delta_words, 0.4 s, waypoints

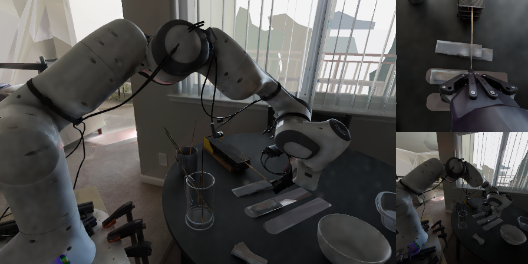R 292 523 686, -22 88 42, 88 0 47, 0. Camera 562, 0 39 92, 100 -1 0

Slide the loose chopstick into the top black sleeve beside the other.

R left 15 up 5 away 30 cw 1 close 1
